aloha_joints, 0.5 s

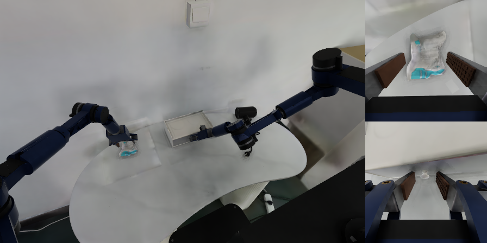R joints -18 70 -91 -145 -58 -68, 524 -70 39, 55 19 -81, -5 -96 -26, 40. L joints 10 55 -55 83 -54 158, 639 276 49, 29 -11 -95, -21 -98 5, 74. Camera 18 237 799, 62 -29 -73, -42 -91 0
[0.166, 0.963, -0.962, 1.444, -0.945, 2.756, 0.98, -0.307, 1.227, -1.589, -2.527, -1.020, -1.180, 0.54]

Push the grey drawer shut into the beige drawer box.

[0.129, 0.907, -1.036, 1.447, -0.977, 2.729, 1.00, -0.295, 1.222, -1.622, -2.530, -1.045, -1.165, 0.55]
